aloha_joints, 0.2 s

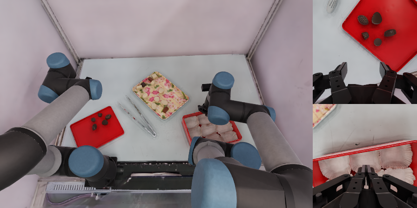R joints -194 -117 152 -126 -89 -17, 261 -228 95, 3 1 -100, 5 -100 -1, 2. L joints -186 -105 136 -121 -90 104, 334 408 143, -1 1 -100, -94 34 1, 60. Camera -189 2 960, 51 3 -86, -1 -100 -4
[-3.245, -1.839, 2.380, -2.107, -1.568, 1.814, 0.70, -3.385, -2.048, 2.652, -2.202, -1.553, -0.291, 0.03]

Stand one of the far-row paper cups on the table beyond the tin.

[-3.245, -1.839, 2.380, -2.107, -1.568, 1.814, 0.70, -3.413, -1.938, 2.774, -2.486, -1.527, -0.022, 0.02]
